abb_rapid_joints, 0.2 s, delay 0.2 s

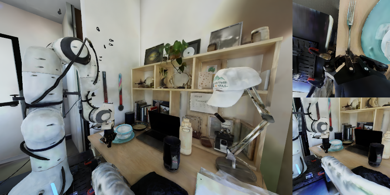R joints 5 3 19 -166 -3 168 101, 301 145 37, -3 1 -100, 97 26 -2, 13. Camera 89 -570 505, 64 76 -12, 77 -64 0
MoveAbsJ [5.0,3.3,18.9,-166.5,-3.3,168.5,101.1], vmax, fine, tool0;
g_MoveTo 12.7;

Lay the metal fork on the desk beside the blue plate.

MoveAbsJ [9.3,7.7,12.7,-166.3,-13.2,173.6,109.9], vmax, fine, tool0;
g_MoveTo 0.1;
